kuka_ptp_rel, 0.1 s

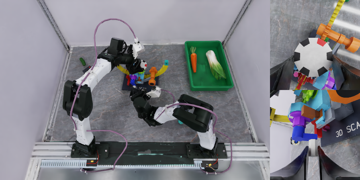R joints 63 115 51 50 56 68, 320 68 102, 98 11 -16, -7 -55 -83, 15. L joints -20 110 92 -24 41 30, 429 36 183, 29 -82 -50, -94 -34 2, 70. Camera -149 24 948, 48 4 -88, 1 -100 -4

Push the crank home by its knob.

R: PTP_REL {A1 0.04, A2 0.30, A3 0.50, A4 -0.18, A5 0.03, A6 0.01}
R: GRIP(0.0)
L: GRIP(68.2)
